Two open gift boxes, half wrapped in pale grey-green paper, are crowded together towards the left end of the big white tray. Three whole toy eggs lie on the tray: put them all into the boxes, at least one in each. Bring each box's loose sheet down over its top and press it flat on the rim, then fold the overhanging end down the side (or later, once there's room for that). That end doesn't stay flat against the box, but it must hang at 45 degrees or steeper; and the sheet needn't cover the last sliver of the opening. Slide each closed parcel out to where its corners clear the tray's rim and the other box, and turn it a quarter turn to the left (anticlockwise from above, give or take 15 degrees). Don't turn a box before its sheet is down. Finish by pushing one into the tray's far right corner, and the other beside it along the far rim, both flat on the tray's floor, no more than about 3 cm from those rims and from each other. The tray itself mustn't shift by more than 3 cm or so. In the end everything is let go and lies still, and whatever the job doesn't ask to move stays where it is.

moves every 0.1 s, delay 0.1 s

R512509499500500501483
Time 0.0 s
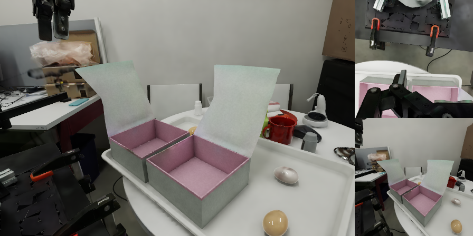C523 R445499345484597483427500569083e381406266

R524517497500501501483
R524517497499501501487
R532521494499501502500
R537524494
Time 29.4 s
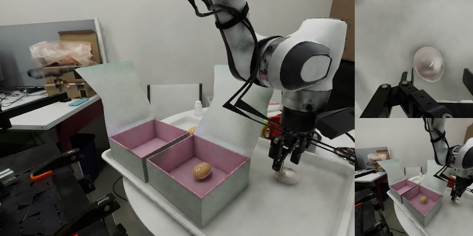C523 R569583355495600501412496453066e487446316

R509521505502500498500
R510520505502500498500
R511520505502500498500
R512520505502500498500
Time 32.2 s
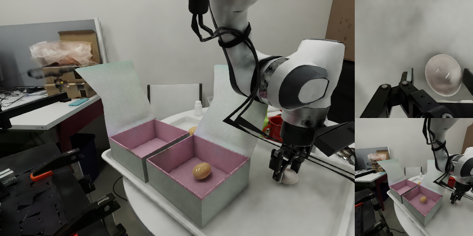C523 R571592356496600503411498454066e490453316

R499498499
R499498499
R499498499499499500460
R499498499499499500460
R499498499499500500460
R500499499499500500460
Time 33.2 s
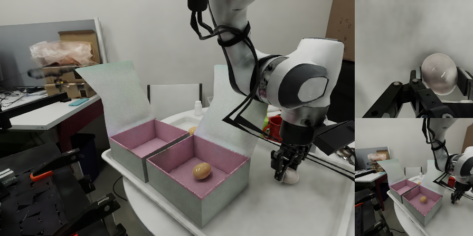C523 R571591356496600503412498453046e489452316

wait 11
R500484498500501500490
R499469495
R491451482499505501490
R482438471499509503490
R465436463498510503490
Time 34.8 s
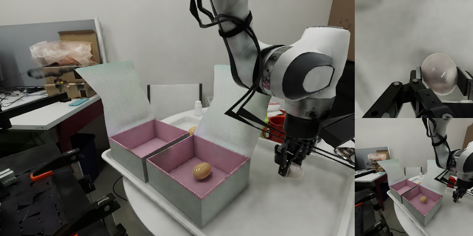C523 R572584353497600502411499454046e488447315

R451438462498510502490
R441450473498507500490
R438460485499505499490
R441468493499503496490
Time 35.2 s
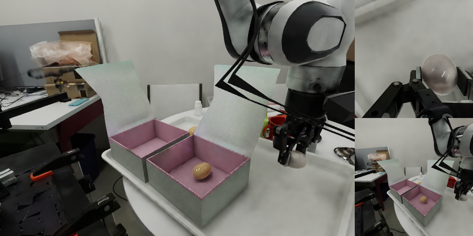C523 R562568343496600499408496460046e480429310

R455478497500502496490
R457483502499502496490
R458487506499502496490
R455488510499502496490
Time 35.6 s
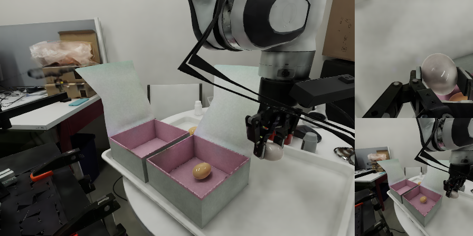C523 R548562342497600498408496461046e471418309

R464490509499502496490
R465494510500502497490
R465499511500503498490
R461504513501503498490
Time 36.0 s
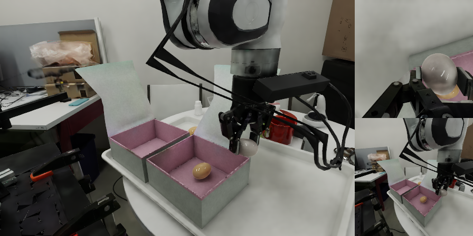C523 R536561345497600497408496460046e465413311

R470503512501503498490
R472511508501500497490
R474518504502498497490
R473526501502496497490
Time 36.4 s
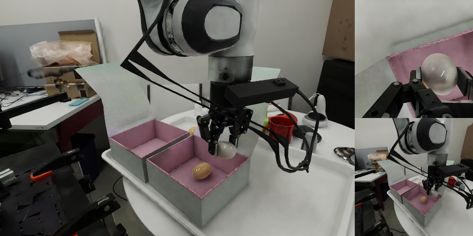C523 R525564348496600498409496460046e463411313

R481521500502498497490
R490530500501498497490
R497535499501499497490
R501539499501499497490
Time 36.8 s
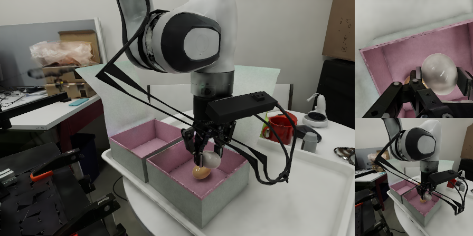C523 R517571348497600499411497455046e465413314

R502539500501499497490
R505530501
R508526503
R512522504501501497490
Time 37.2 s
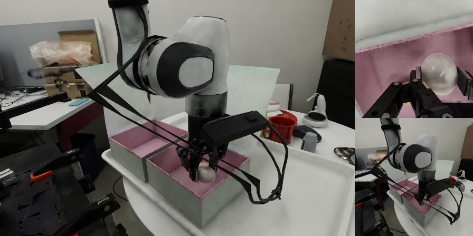C523 R514580346497600499412497453046e470418316

R513520504501502497490
R513519503501502497490
R513518503500502497490
R513517503500502497490
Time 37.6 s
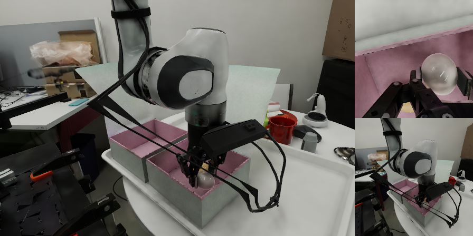C523 R514584346497600500412497452046e472421317

R513516504500501497490
R512516504500501497490
R512514503500502497490
R512511503500502497490
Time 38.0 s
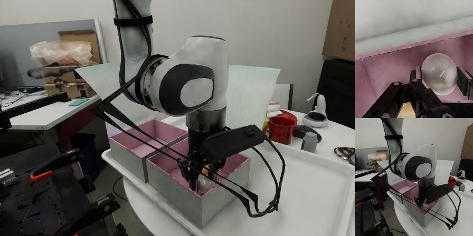C523 R514587347497600500412497452046e474424318

R512508503500502497490
R512506503500502497490
R512506503500502497490
R512506503500502497490
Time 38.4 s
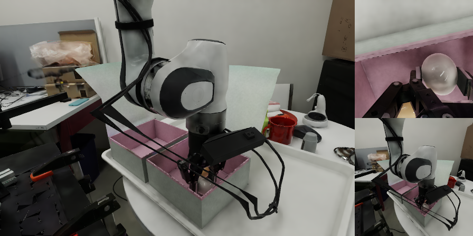C523 R514589347497600500412497452046e475425319

R510505502
R506504502
R503503501
hold
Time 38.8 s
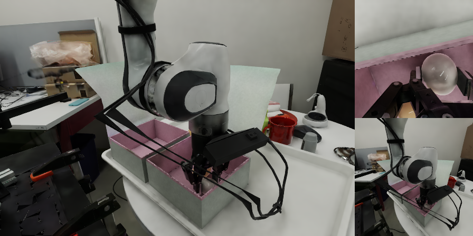C523 R517590347499600499411499454046e475426321

hold
hold
hold
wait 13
R500498499500500500521
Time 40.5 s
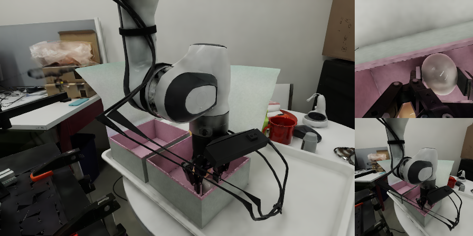C523 R517590347500600499411499454046e476427321

R500498499500500500521
R500498499500500500521
R499499499500500500514
R499499499500500500505
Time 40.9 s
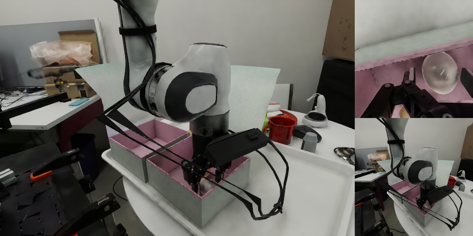C523 R517590347500600500411500454064e475427321

hold
hold
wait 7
R499487503
R497473505500501500500
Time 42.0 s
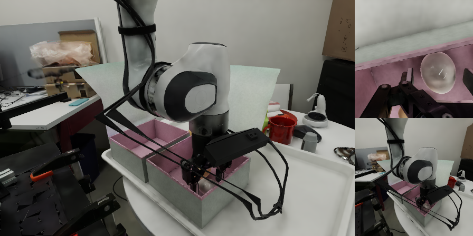C523 R517590347500600499411500454066e475425321

R490457518499505500500
R481446529497509501500
R474450537496511502500
R470459541496512502500
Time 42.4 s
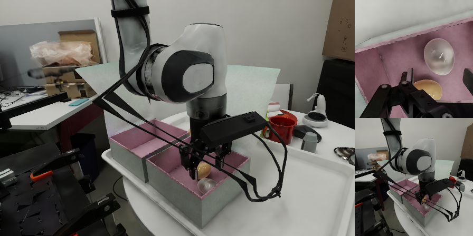C523 R516580352502600499409501458066e469419320

R468468542496513502500
R469478542496514502500
R471484541496514502500
R473487541496514502500
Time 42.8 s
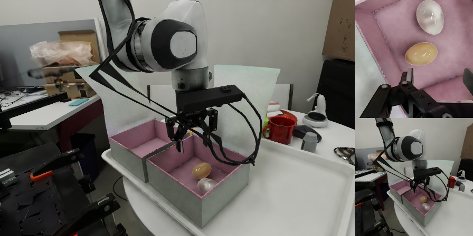C523 R509570365502600497405501468066e459412325

R475489541496515502500
R478490543496516501500
R480490545496516501500
R483492547497516501500
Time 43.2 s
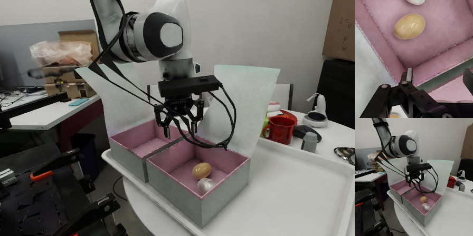C523 R501566377501600494402500481066e453410330

R485493549499517501500
R488495548500517501500
R495500549499519501500
R501505551499520501500
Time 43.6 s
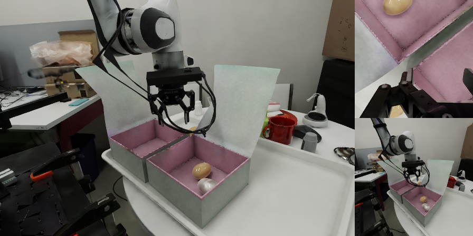C523 R496563390502600495400502497066e449410335

R505509547499518501500
R512516547499519501500
R517520546499521501500
R516521539498518501500
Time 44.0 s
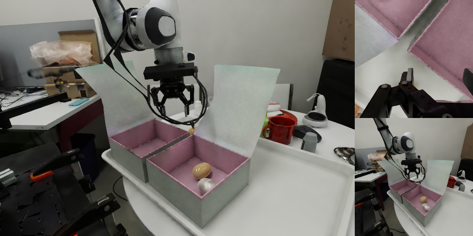C523 R499562402503600496401504515066e449413340

R519523540499519501500
R521525542500520501500
R517522536500517502500
R517525536500517502500
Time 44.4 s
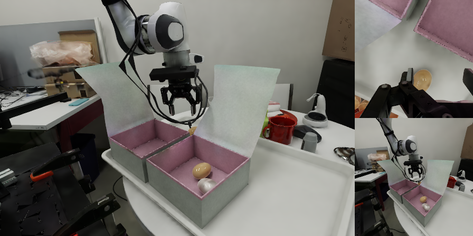C523 R505565411504600497406505533066e451420346

R516526534499516502500
R515526533499515501500
R511524530499513502500
R507524525499510502500
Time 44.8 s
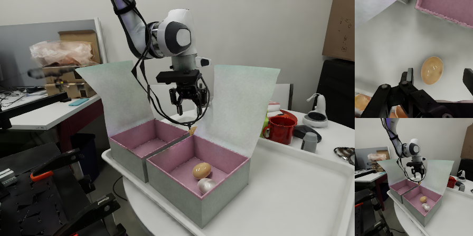C523 R511569418505600497412506547066e454426351

R504524521499508502500
R502523518499506502500
R500522516499505503500
R499521515499505503500
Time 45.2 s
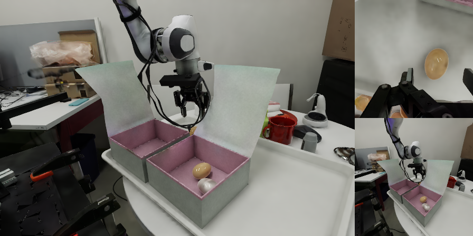C523 R514572422505600498415506553066e455431354

R499520514499505503500
R498519514499504502500
R498518513499504502500
R496516512499503503500
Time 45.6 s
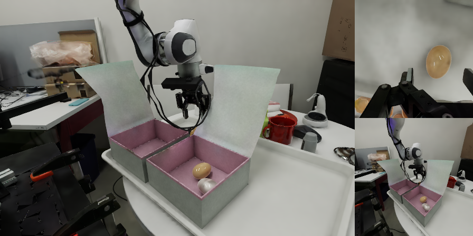C523 R516575423506600498417506555066e456434355

R495514511499502503500
R494512510499502503500
R494511509499502503500
R494511509499502503500
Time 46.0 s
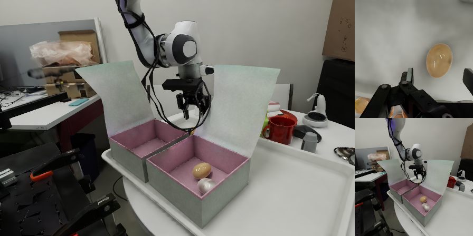C523 R516576424506600498417506556066e456435356

R494511508499502503500
R495510508
R497507506
R499504503
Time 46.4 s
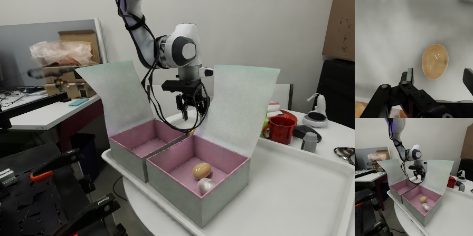C523 R515578425503600498419504558066e456437357

hold
R502499499
R501498498
R500498498
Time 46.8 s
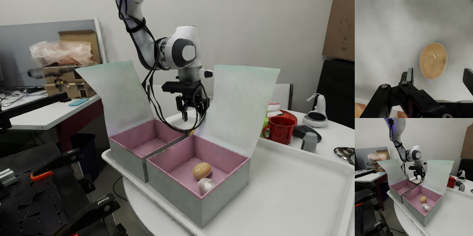C523 R515579426503600497419504558066e456439358

R499498499
R498498499
R499498499
R499498499
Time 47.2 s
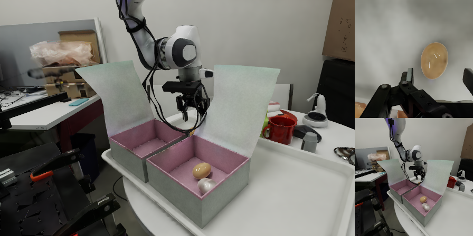C523 R515579426503600497418504558066e456439358

R499498499
R499498499
R499498499
R498499499
R498499499
R499499499
R499499499
R498499499
R499509498
R499517498
R500522499
R501521501
R502522504
R504522506
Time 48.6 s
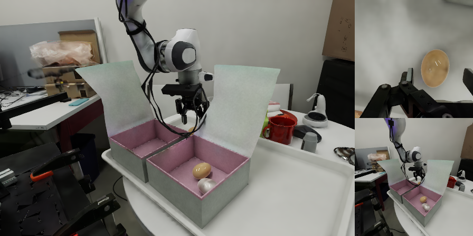C523 R514582424502600495418504558066e456440358

R505522508
R507521509503500498500
R508521510503500498500
R508521511503500498500
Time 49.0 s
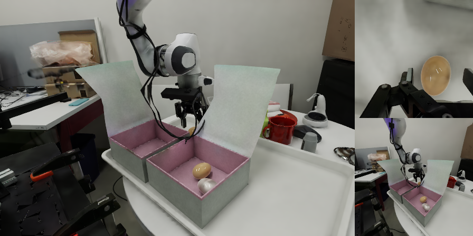C523 R513585423502600495418504557066e457441359

R508520511503500498500
R508518511503500498500
R508515511503500498500
R508513511503500498500
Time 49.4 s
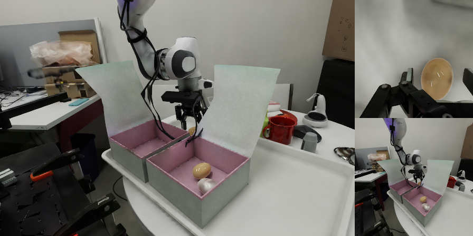C523 R513588423502600495418504557066e457443360

R508511511503500498500
R507511510503500499500
R506510508
R504508506
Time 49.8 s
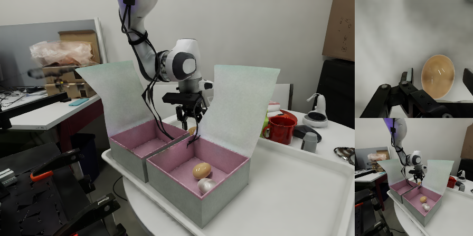C523 R514589425502600496418504557066e458445360

R503504504
R501501502
R499498501
R499497500
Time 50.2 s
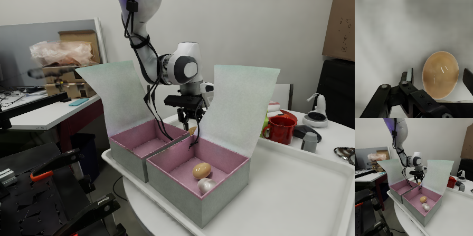C523 R516592426503600497418504558066e459448361

R498498499
R499498498
R499498498
R499498498
R499498498
R499498498
R499498498
R499498498
R499498498
R499498498
R499498498
R498498498
R498498498
R498499497
R498499498
R499500498
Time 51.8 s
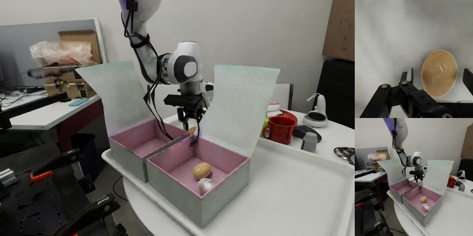C523 R515591426503600498418504557066e459447360

hold
hold
hold
hold
R500500500500500500460
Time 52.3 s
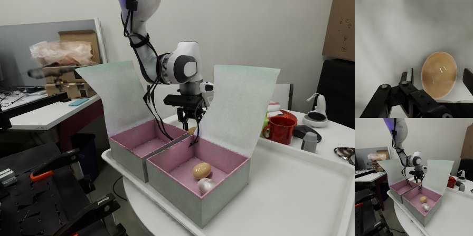C523 R515591426502600497418504557066e459447360

R500500500500500500460
R500500500500500500460
R500500500500500500460
R500500500500500500460
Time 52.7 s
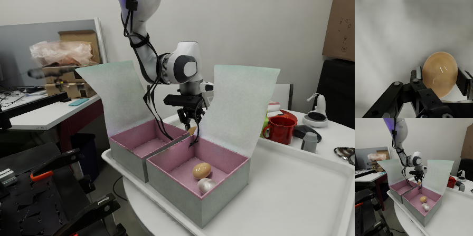C523 R515591426503600497418504557044e459447360

R500500500500500500460
R500500500500500500460
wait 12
R498485499
R496470499
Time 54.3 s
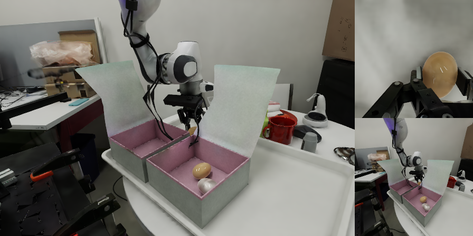C523 R515591426503600498418503557044e459446360

R488451493500500499490
R479436486501500499490
R466433476
R456435467501499500490
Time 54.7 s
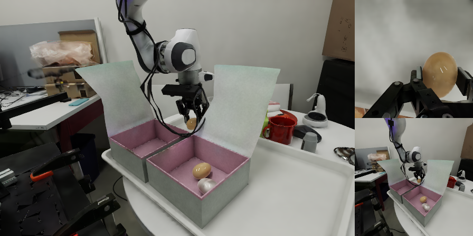C523 R514579425503600499418503557044e456437357

R452451462
R452466461502500500490
R455478463
R468488475503502499490
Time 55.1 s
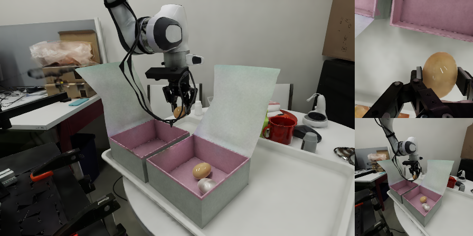C523 R501564416501600499417502556044e449420349

R470497477502502499490
R469503478502502499490
R466508477501502499490
R473506484502503499490
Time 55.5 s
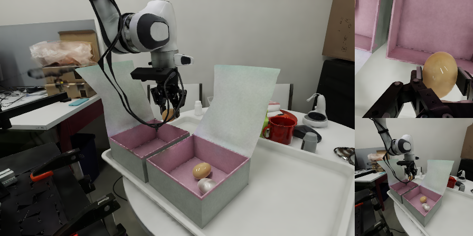C523 R492564407500600498417501556044e445414344

R475510485502503499490
R476515485502503499490
R473521483502502499490
R479517490503502499490
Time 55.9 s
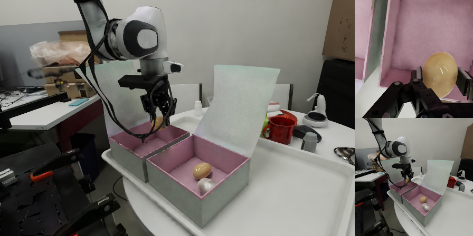C523 R483568399499600497417501556044e443413344

R483524494503502498490
R488530498503503498490
R490535500502503498490
R492536502502503499490
